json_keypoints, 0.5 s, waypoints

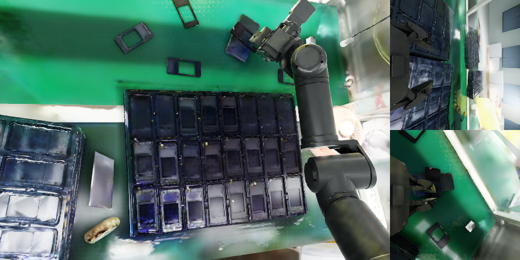R 546 -555 37, 26 -43 -87, -86 -51 0, 17. L 482 448 219, 76 -30 -58, -37 -93 -1, 92. Camera 341 80 845, 3 -37 -93, -37 -87 33
{"right": {"points": [515.5, -503.7, 140.6, 562.3, -545.4, 36.6, 530.6, -564.4, 36.5]}, "left": {"points": [391.5, 484.0, 288.6, 461.6, 395.9, 218.8, 503.3, 500.3, 219.4]}}

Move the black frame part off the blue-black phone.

{"right": {"points": [538.8, -429.4, 143.4, 589.7, -464.0, 39.9, 576.0, -478.6, 40.0]}}
